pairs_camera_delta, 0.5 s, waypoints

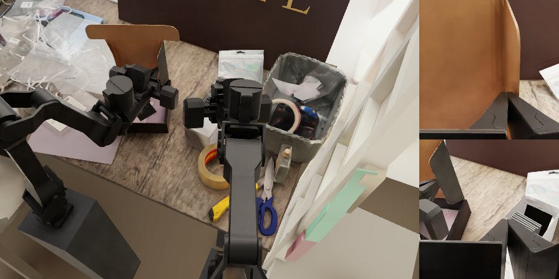R 23 -95 828, -22 -51 83, 98 -7 21, 0. L -142 -182 976, 37 -71 59, 92 36 -15, 0. Camera 882, 0 -51 -86

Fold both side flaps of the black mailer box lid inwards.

R: position x=+0 y=+0 z=+0 rotation rx=+0.2 ry=+0.0 rz=-0.5 | L: position x=+10 y=+1 z=-2 rotation rx=+0.2 ry=-0.1 rz=+0.1
